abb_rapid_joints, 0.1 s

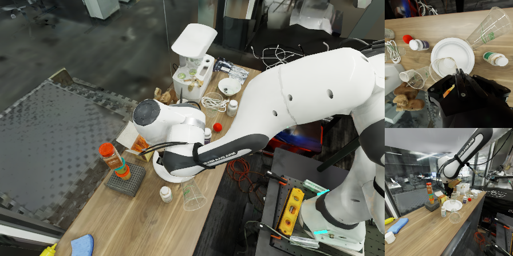R joints 13 21 -4 -110 -15 128 17, 609 62 132, 0 -21 -98, -1 98 -21, 2. Camera 387 364 835, 23 -52 -82, -91 -41 0
MoveAbsJ [13.2,21.5,-3.9,-110.5,-14.5,128.3,16.9], vmax, fine, tool0;
g_MoveTo 2.1;

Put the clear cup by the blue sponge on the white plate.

MoveAbsJ [13.2,22.2,-4.0,-111.2,-14.8,129.9,17.8], vmax, fine, tool0;
g_MoveTo 0.0;
